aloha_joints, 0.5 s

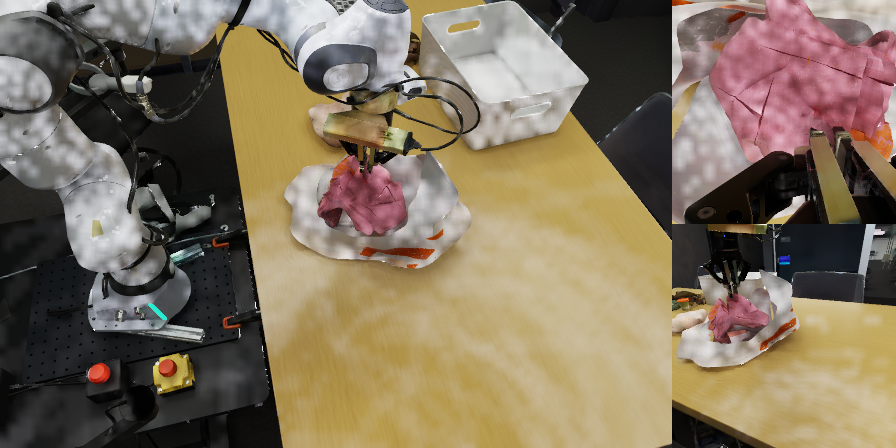R joints 11 -9 -5 -128 -1 119 -52, 486 53 173, -2 -1 -100, -85 52 1, 12. Camera 296 -565 879, 12 57 -82, 98 -20 0
[0.198, -0.154, -0.082, -2.242, -0.018, 2.073, -0.912, 0.14]

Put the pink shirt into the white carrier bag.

[0.200, -0.123, -0.083, -2.278, -0.003, 2.167, -0.912, 0.55]
